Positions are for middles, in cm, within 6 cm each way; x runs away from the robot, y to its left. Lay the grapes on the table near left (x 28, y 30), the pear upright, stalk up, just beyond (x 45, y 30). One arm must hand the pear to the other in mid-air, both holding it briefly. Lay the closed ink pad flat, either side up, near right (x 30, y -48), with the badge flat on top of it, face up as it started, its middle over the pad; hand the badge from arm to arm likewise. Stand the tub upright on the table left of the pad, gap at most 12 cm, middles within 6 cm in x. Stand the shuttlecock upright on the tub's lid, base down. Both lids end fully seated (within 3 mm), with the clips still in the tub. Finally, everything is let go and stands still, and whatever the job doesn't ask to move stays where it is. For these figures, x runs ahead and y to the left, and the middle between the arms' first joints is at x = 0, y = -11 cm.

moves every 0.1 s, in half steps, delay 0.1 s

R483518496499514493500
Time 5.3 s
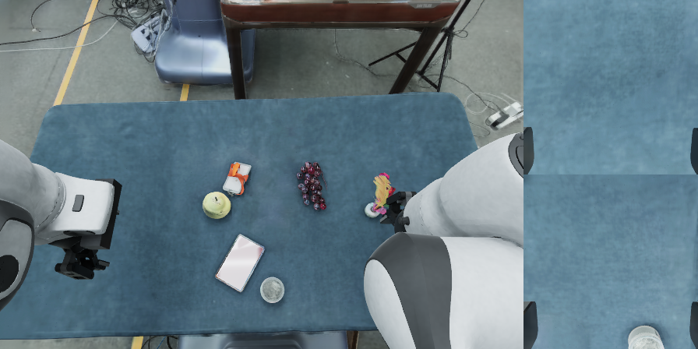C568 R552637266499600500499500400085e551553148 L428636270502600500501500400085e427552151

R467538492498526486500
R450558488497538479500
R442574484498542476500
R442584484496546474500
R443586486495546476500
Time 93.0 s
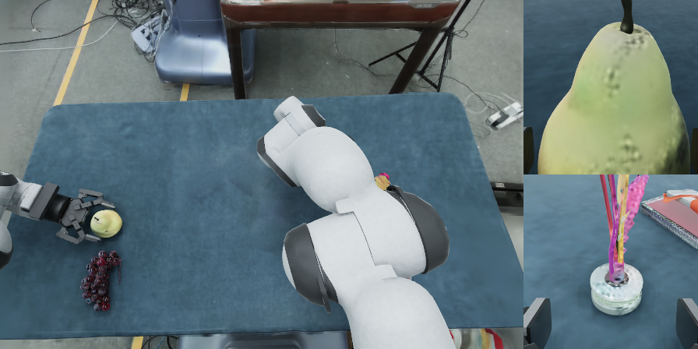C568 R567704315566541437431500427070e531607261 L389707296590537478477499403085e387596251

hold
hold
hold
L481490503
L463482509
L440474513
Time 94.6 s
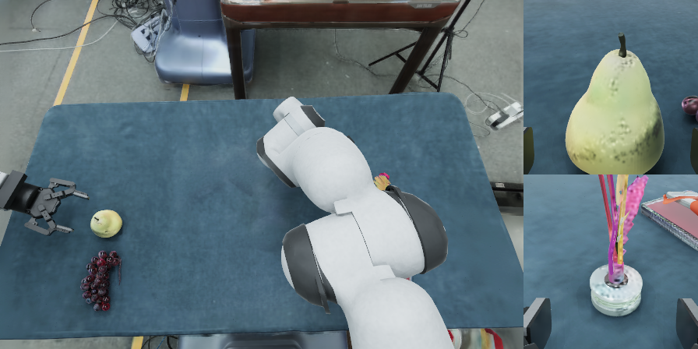C568 R567704315567540437432500427070e531607261 L375696299591537479477500403085e381599248

L489484499
L489482499
L490484498
L493488498
L495492497
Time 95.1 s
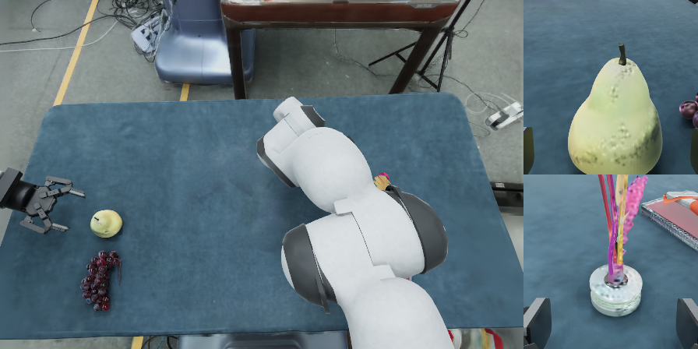C568 R567704315567540437432500427070e531607261 L374694300591536479477500403085e380599247

L495492497
L496494495
L496494498
L497494497
L499494498
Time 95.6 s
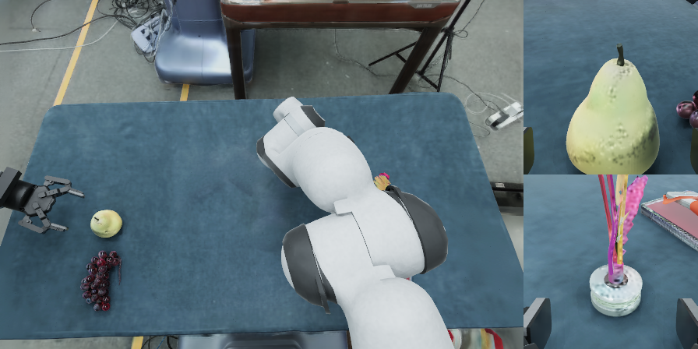C568 R567704315567540437432500427070e531607261 L373693300590537478477499403085e380599247

hold
hold
hold
hold
L503502497
L503502497
L504502499
L504502499
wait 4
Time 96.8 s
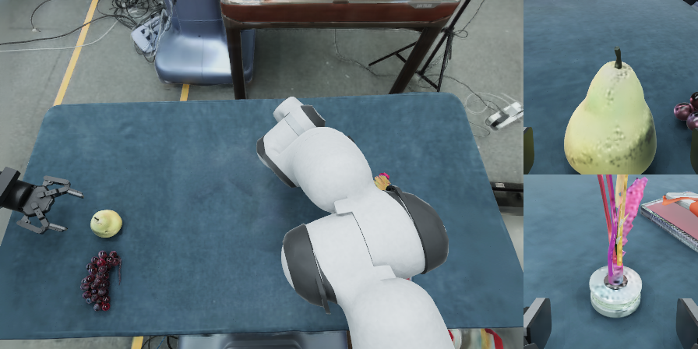C568 R567704315567540437432500427070e531607261 L373693299590537478477498403085e380598247

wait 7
R509508487
R522516473
R531520465
R537520463
R538514467
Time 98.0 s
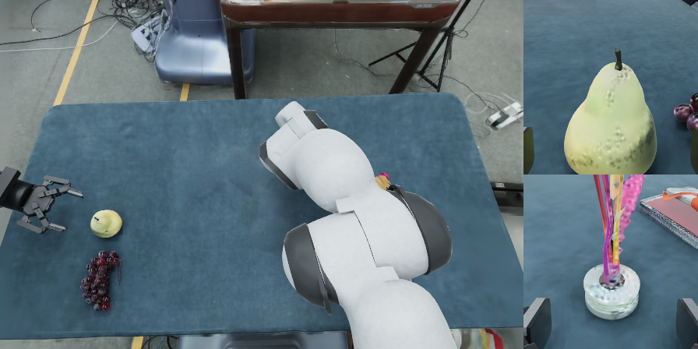C568 R569706312566541437432499427070e531605261 L373692299590537478477498403085e381598247

R536510474
R533506480
R528504484
R525502486
R523500490
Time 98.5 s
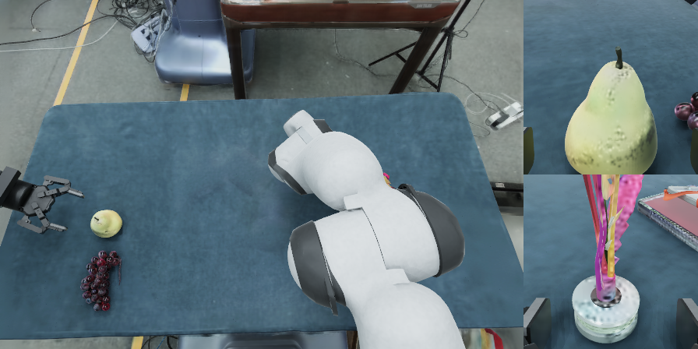C568 R573710307566541437431498428070e533602260 L373693299590537478477498403085e381598247

R520498496
R516496500
R514496504
R512496505
R512496505503498497460
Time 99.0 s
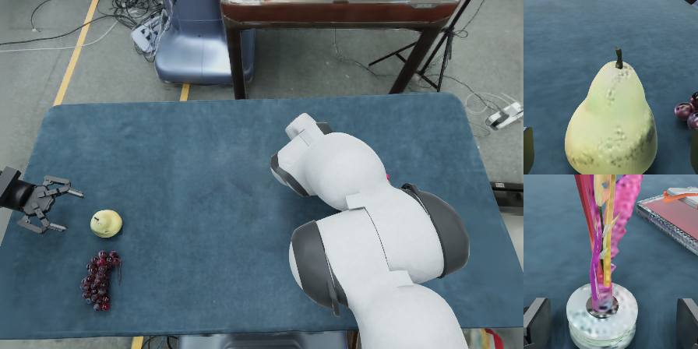C568 R574710305566541437431498428070e533601260 L373693299590537478477498403085e381598247

R512496505502498496460
R510496505500500497460
R507498505502500499463
R503500503500500500472
R501500502500500500483
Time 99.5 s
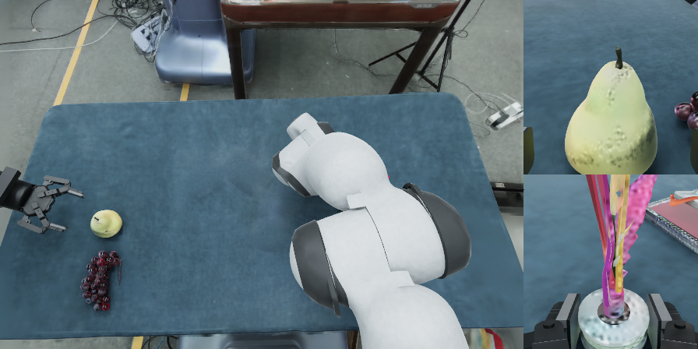C568 R576709306566541437431500427037e533600260 L373693299590537478477499403085e381598247

R501502502500500500484
R498502501500500500484
R498502501500500500484
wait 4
R497474500
R495448497
R481428482500508500490
R467412462499518498490
R448422439497530500490
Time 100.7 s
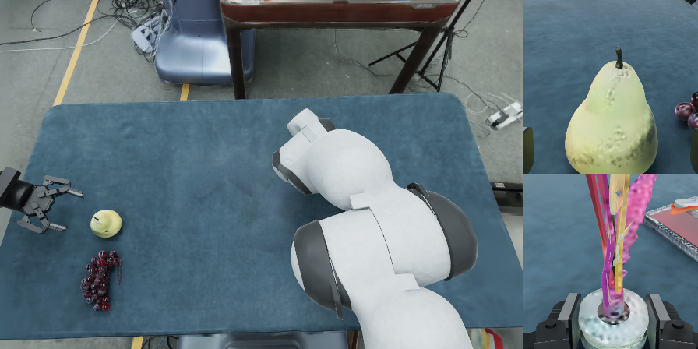C568 R575705306566541437431501428036e534598259 L373693299590537478477499403085e381598247

R432440424498542501490
R424456415497548503490
R423468414496550501490
R423472414496552501490
R424472415496552501490
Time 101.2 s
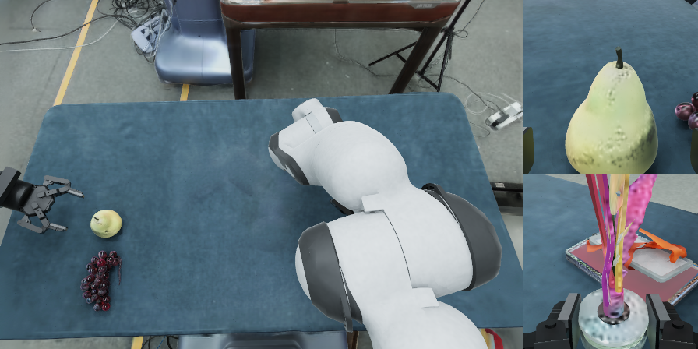C568 R565696295549541423415501447036e534591256 L373693299590537478477499403085e381598247

R425470417497554503490
R425468417497554503490
R424466418498554504490
R424464418498554504490
R424466418497548503490
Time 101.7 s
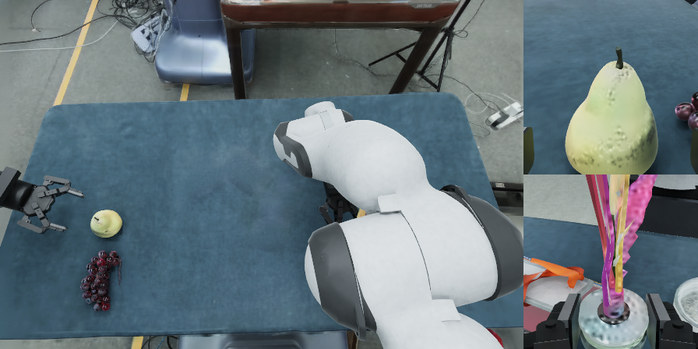C568 R552693282523541412403501476036e537586254 L373693299590537478477499403085e381598247

R426470421497542503490
R434484427500528503490
R441500438500518503490
R451516450503510503490
R458526460501506502490
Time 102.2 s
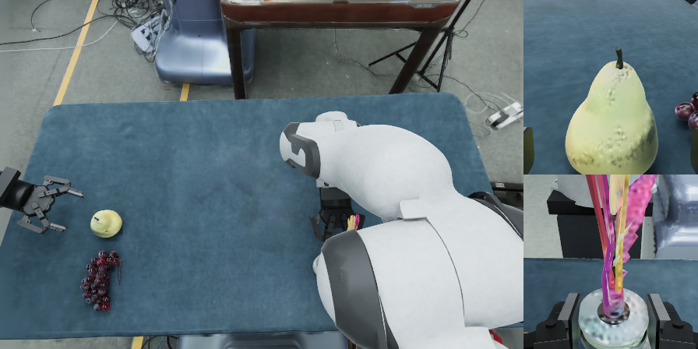C568 R542691271505540409400501495036e538579250 L373693299590537478477499403085e381598247

R468530472
R474530483
R480528489
R482528494
R483528496
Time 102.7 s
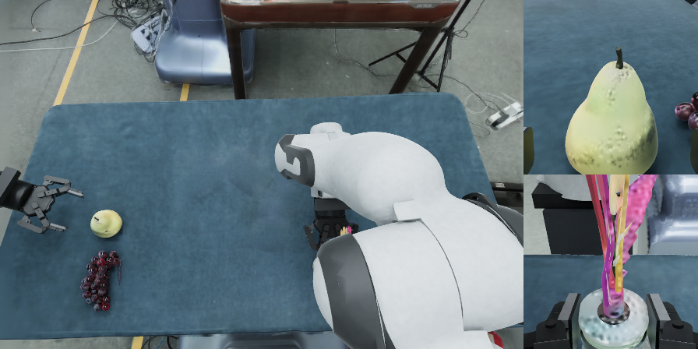C568 R540696267505541409400502495036e537579249 L373693299590537478477499403085e381598247

R482528497
R482522497
R483516499
R482510500
R483508502
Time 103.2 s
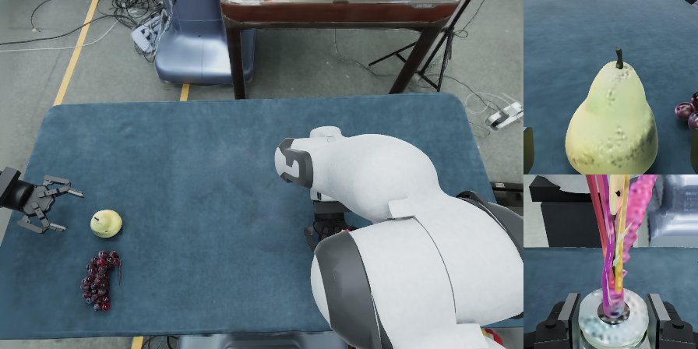C568 R540698267505541409400502496036e537580250 L373693299590537478477499403085e381598247

R483506502
R486506502
R491506502500500503528
R495504504498500501528
R498502504498500501528
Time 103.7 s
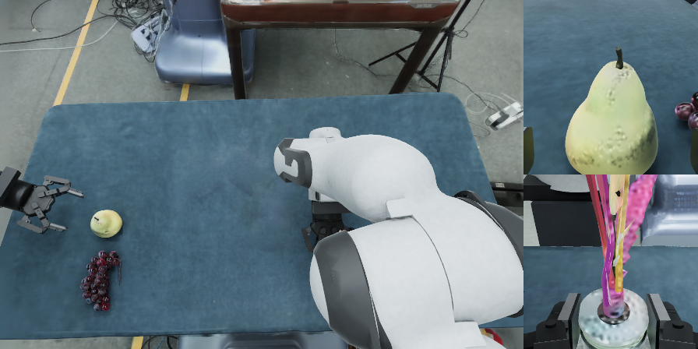C568 R538699266503541409400501497041e537580251 L373693299590537478477499403085e381598247

R500500503498500501519
R501498502498500501509
R502496499
R502494499
R502494499
R502494499
R502496499
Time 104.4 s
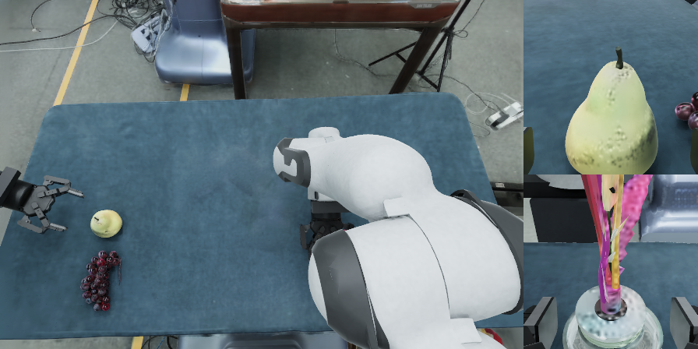C568 R537700267503541409400501497064e536581251 L373693299590537478477499403085e381598247

R502496499
hold
R502490517
R500484534
R500476552
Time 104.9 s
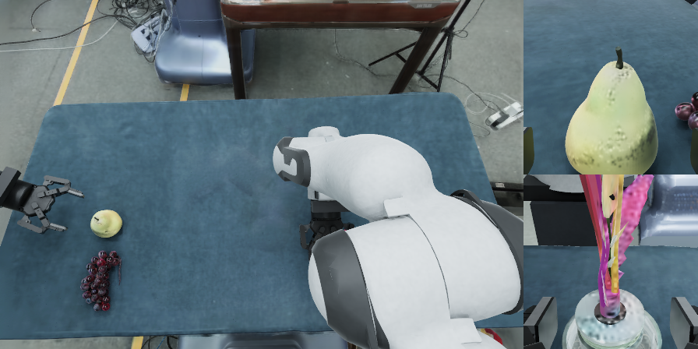C568 R537699268503540408400500497064e537581251 L373693299590537478477499403085e381598247

R501474562
R503482550
R505472546
R505462543
R504454536
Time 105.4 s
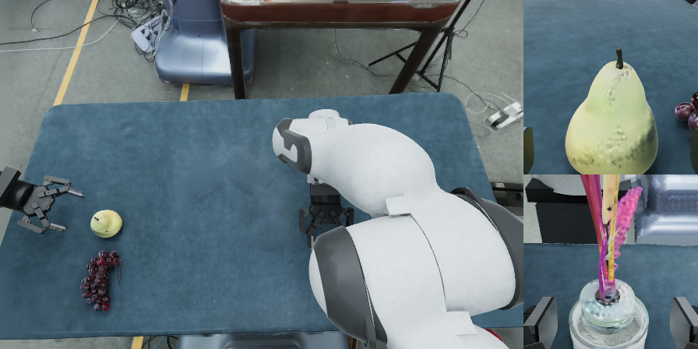C568 R536694276502541409400499497064e537583252 L373693299590537478477499403085e381598247

R505450530
R506466519
R508480509
R508490503
R508492501
